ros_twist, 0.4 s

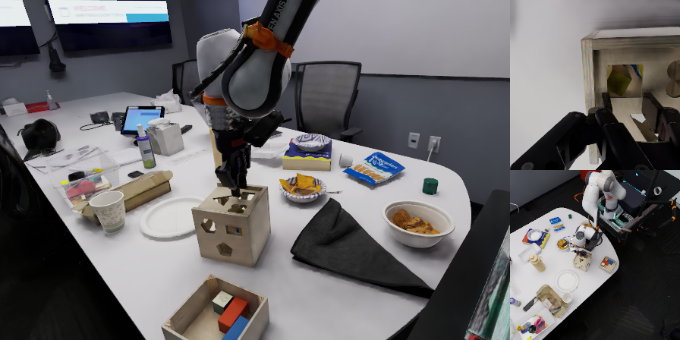R 563 174 151, 4 -8 -100, -39 92 -9, 35. Camera 68 550 483, 68 -60 -42, -68 -73 -8

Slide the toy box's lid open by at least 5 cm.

twist: {linear: {x: -0.031, y: -0.019, z: 0.034}, angular: {x: 0.13, y: 0.08, z: 0.07}}
gripper: {position: 0.036}
